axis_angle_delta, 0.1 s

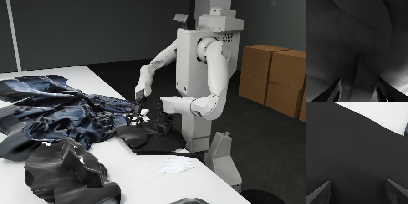R 490 -18 106, 43 32 -84, 58 -82 -1, 71. L 314 106 74, 2 1 -100, -53 85 0, 46. Camera 967 1698 927, -32 -88 -34, -94 34 0

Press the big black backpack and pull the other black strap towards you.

right position: -0.4 -0.8 -1.6; rotation: -0.81 0.54 -0.22 1.8; gripper: 7.2
left position: -1.3 -0.7 -0.1; rotation: -0.62 0.78 -0.08 0.9; gripper: 4.0
